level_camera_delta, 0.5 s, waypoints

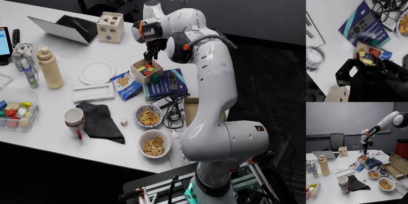R 9 1008 1174, 3 100 0, -53 2 -85, 50. Camera 1159, 1 76 66, 100 -1 0

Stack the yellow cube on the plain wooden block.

R496512505499498502499
